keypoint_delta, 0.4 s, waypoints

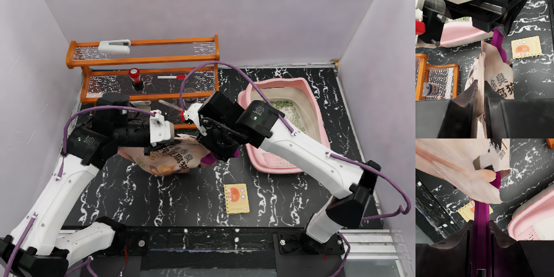R 25 694 368, -37 89 28, 50 -6 86, 20. L -88 642 377, 90 39 19, 6 32 -94, 6. Camera 934, -1 86 51, 100 1 0

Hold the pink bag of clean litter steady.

R494516504516501519497503484 L499505497498504502499510491
